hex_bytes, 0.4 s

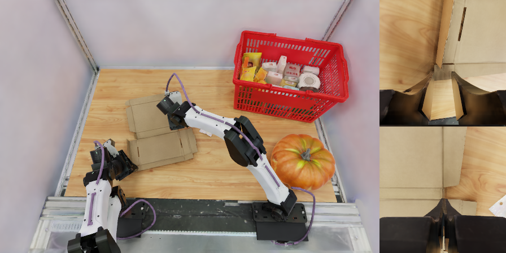R -72 904 532, -12 83 54, 98 0 22, 1. L -258 927 334, 19 80 57, 82 -45 36, 30. Camera 952, -1 87 50, 100 2 0

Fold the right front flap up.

800800800800800800FFF8358767DC7FD7887F7E76
